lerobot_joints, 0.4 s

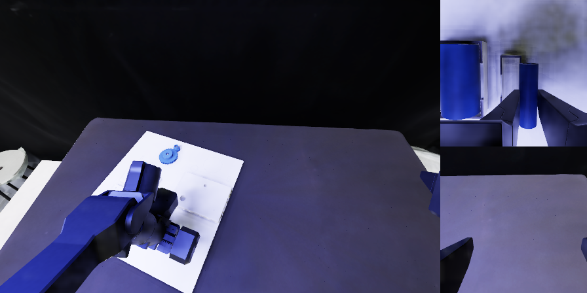R joints 0 70 73 -43 1 1, 354 -253 274, 77 -2 -64, -2 -100 0, 86. L joints 0 90 55 -45 3 17, 296 245 43, 17 -5 -98, -29 -96 0, 11. Camera 178 94 543, 62 6 -78, 8 -100 -2
{"right_j1.pos": -0.4, "right_j2.pos": 69.7, "right_j3.pos": 73.0, "right_j4.pos": -43.2, "right_j5.pos": 0.8, "right_j6.pos": 0.7, "right_grip.pos": 100, "left_j1.pos": 0.5, "left_j2.pos": 90.3, "left_j3.pos": 54.9, "left_j4.pos": -44.9, "left_j5.pos": 2.8, "left_j6.pos": 17.1, "left_grip.pos": 13}

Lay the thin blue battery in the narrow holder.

{"right_j1.pos": -0.4, "right_j2.pos": 69.7, "right_j3.pos": 73.0, "right_j4.pos": -43.2, "right_j5.pos": 0.8, "right_j6.pos": 0.7, "right_grip.pos": 100, "left_j1.pos": 3.6, "left_j2.pos": 90.5, "left_j3.pos": 55.5, "left_j4.pos": -45.5, "left_j5.pos": 3.1, "left_j6.pos": 21.0, "left_grip.pos": 0}
